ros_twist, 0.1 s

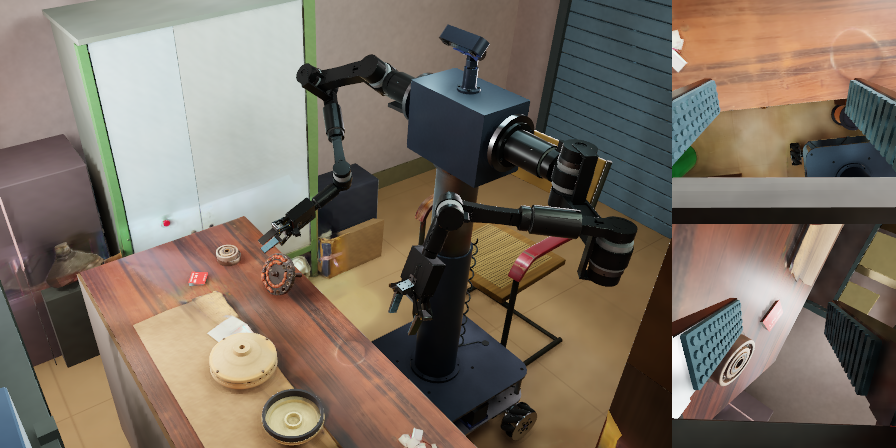R 544 -298 89, 94 5 -35, 30 40 87, 56. L 475 321 189, 32 -3 -95, -10 -99 0, 82. Camera 1297 1239 1332, -46 -68 -56, -83 56 0

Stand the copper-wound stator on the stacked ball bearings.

right_twist: {linear: {x: -0.115, y: 0.094, z: -0.014}, angular: {x: -1.34, y: -0.22, z: 0.54}}
right_gripper: {position: 0.058}
left_twist: {linear: {x: 0.000, y: 0.000, z: 0.000}, angular: {x: 0.00, y: 0.00, z: 0.00}}
left_gripper: {position: 0.084}
